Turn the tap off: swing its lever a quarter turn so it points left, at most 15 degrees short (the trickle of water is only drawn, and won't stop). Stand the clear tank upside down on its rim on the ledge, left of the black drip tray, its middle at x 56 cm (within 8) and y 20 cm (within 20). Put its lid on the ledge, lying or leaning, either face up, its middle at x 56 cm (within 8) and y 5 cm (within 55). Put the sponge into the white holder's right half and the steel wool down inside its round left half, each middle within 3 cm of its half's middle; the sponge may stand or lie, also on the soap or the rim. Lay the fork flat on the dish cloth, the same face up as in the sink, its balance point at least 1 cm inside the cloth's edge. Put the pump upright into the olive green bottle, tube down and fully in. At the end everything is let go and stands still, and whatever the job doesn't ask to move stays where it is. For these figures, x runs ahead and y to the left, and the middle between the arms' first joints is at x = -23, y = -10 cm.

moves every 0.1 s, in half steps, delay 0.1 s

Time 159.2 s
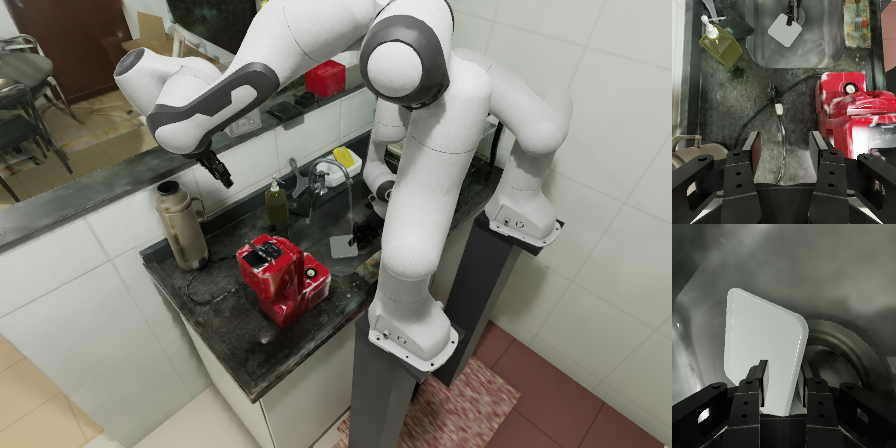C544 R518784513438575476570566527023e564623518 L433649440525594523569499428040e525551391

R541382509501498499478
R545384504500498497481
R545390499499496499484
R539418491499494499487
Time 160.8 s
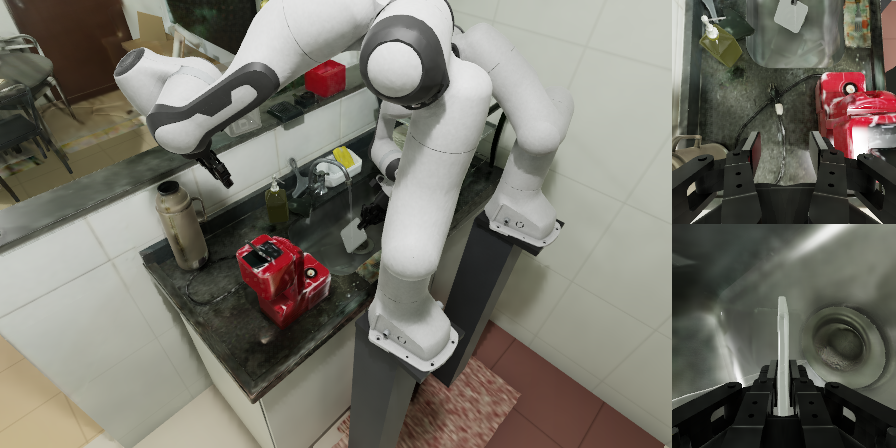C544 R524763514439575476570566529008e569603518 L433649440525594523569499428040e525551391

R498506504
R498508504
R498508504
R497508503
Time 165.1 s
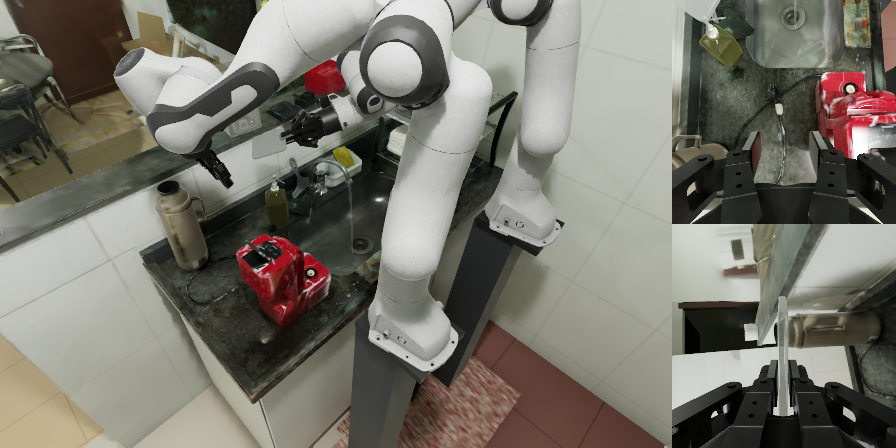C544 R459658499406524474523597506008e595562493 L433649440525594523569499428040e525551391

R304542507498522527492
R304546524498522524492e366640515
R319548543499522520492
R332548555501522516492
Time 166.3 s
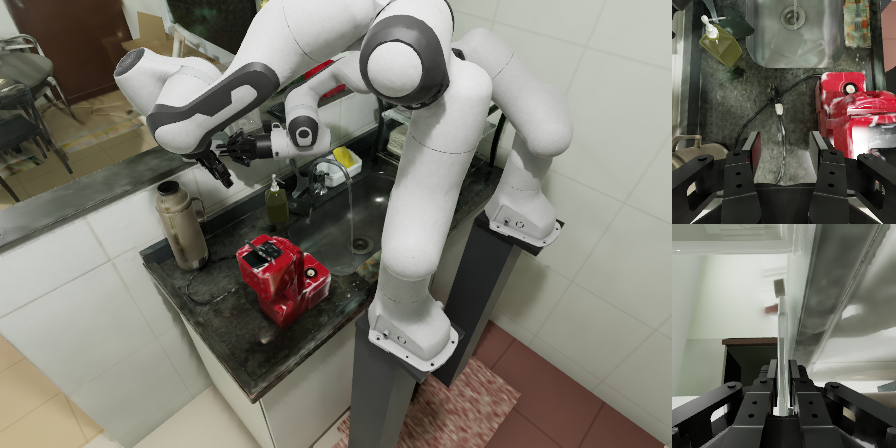C544 R410673507401503490503600499008e562602499 L433649440525594523569499428040e525551391

R490504507
R493502504
R494502503
R496502501
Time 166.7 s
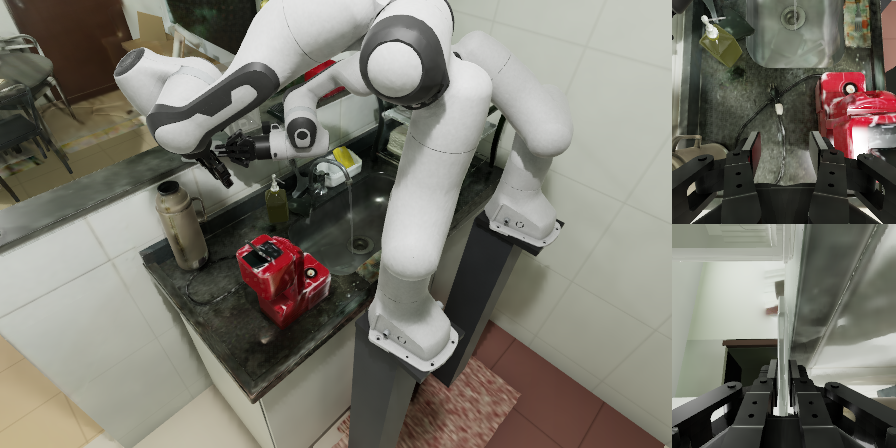C544 R409674508401503490503600500008e561604499 L433649440525594523569499428040e525551391

R496502501
hold
R500504503
R500504503
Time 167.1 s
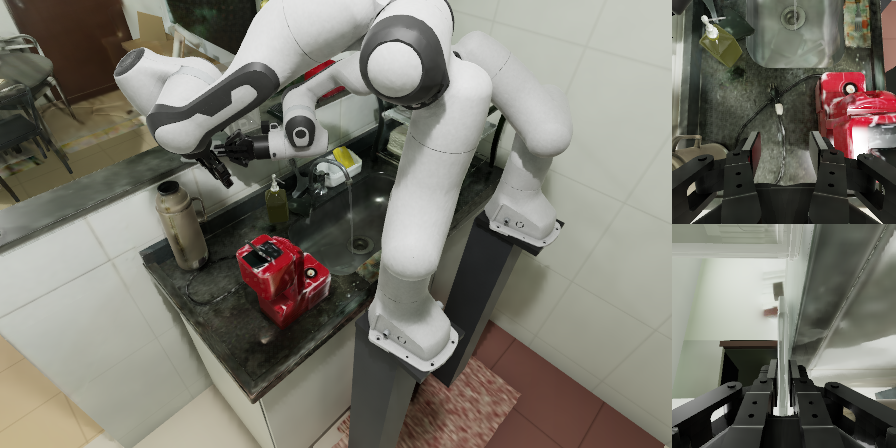C544 R409674508400504491504600501008e561605500 L433649440525594523569499428040e525551391

R501504501
hold
hold
hold
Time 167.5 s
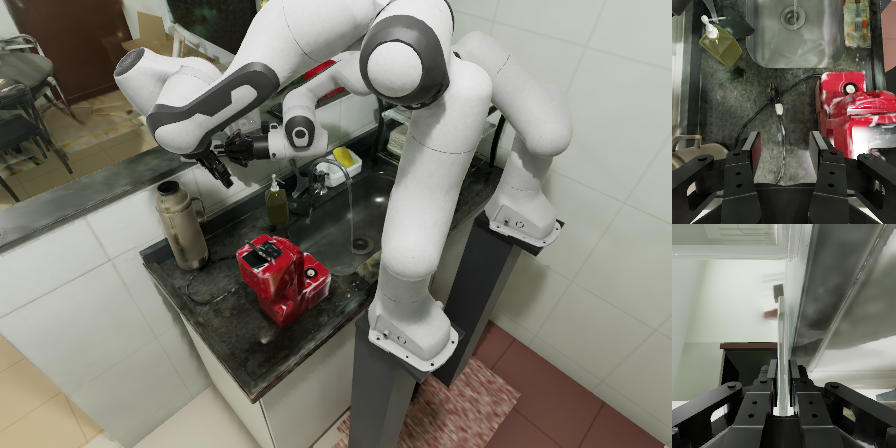C544 R408674508400504492504600501008e561605500 L433649440525594523569499428040e525551391

hold
R503502500500500500528
R503502500500500500528
R503502500500500500526
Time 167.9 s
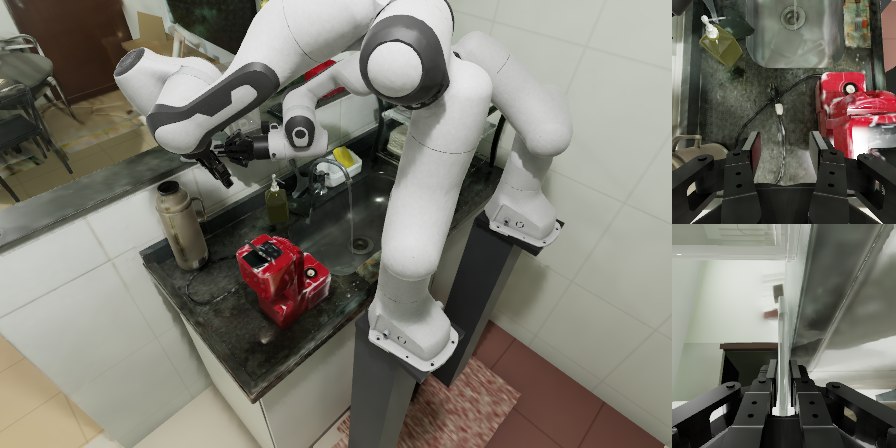C544 R409674508400504492504600501014e561605500 L433649440525594523569499428040e525551391

R501496499499498501518
R520490498499498501510e513478520
R540488496e525460526
R562484494
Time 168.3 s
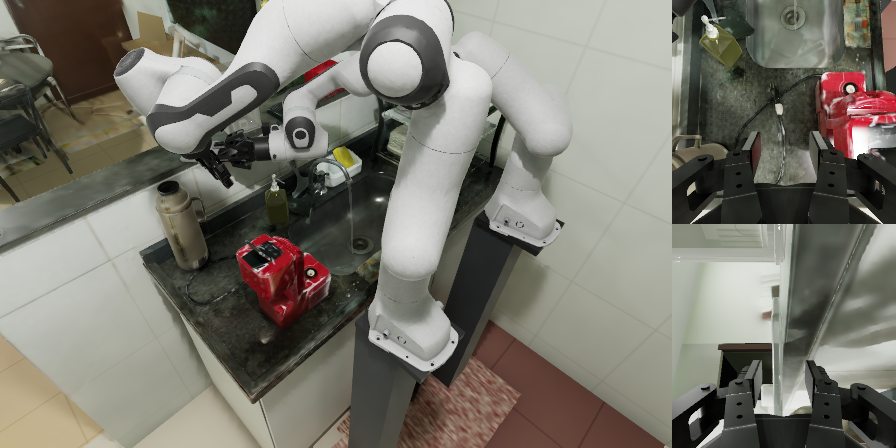C544 R409676509400505493505600501036e561605501 L433649440525594523569499428040e525551391

R581478490
R611462481
R637450477
R645446474
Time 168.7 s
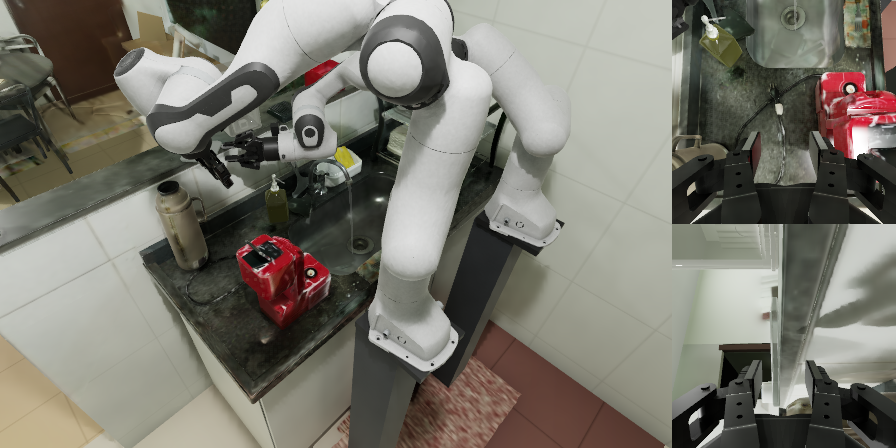C544 R417676509400504493504600500036e565598504 L433649440525594523569499428040e525551391

R649444476e593370509
R631450479e583392507
R610456483
R578468487
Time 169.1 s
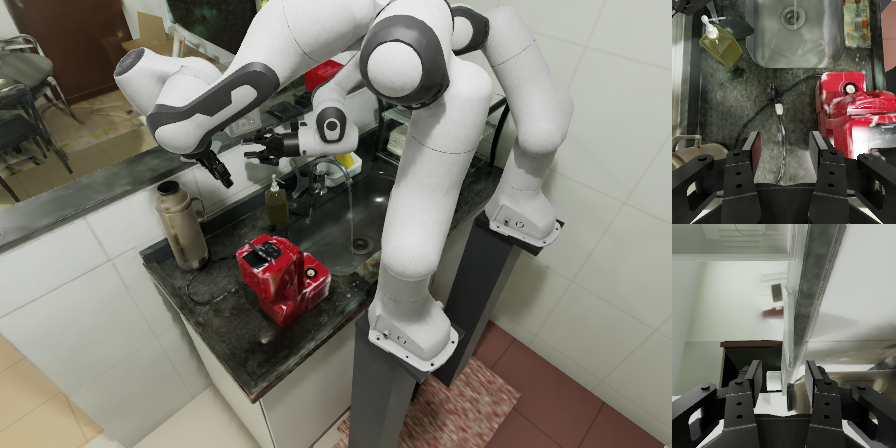C544 R433671507400505492505600500036e574584506 L433649440525594523569499428040e525551391

R553476489
R533480488
R522482491
R517484492
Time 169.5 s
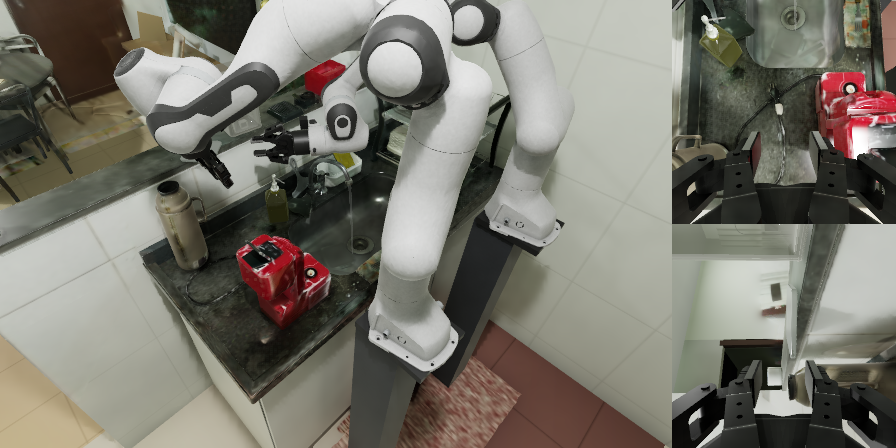C544 R439669506400506492506600501036e578579506 L433649440525594523569499428040e525551391

R514486495
R510490499
R506494500
hold
